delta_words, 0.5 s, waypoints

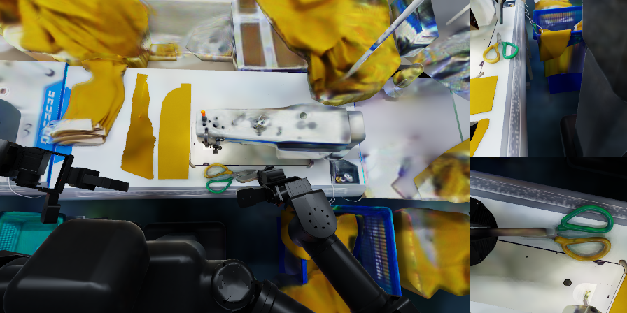R 145 809 111, -13 95 28, -22 -30 93, 9. L -286 774 71, 70 70 -13, -69 71 14, 94. Camera 930, 7 97 22, 100 -7 0

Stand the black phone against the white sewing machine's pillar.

R right 92 down 23 away 26 tipnear 4 cw 10 tipright 3 close 9 L right 0 tipaway 0
